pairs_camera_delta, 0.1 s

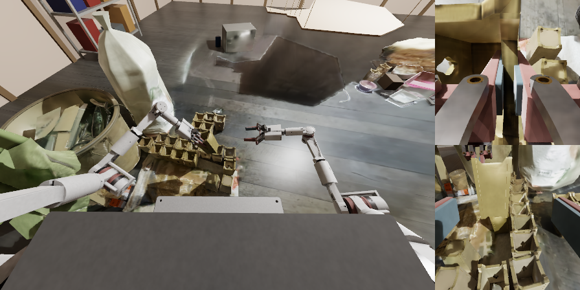R 156 -62 806, -93 2 36, 22 -76 61, 77. L -81 -6 845, 65 53 54, -17 80 -57, 7. Base. Camera 1046, 0 -56 -83

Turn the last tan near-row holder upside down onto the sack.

R: position x=+0 y=-12 z=-20 rotation rx=+0.4 ry=-7.8 rz=+7.4 grip=+1 | L: position x=+17 y=-25 z=-32 rotation rx=-4.8 ry=+7.5 rz=-7.7 grip=-7 | base forward=+0 left=+0 turn_left=+0.0
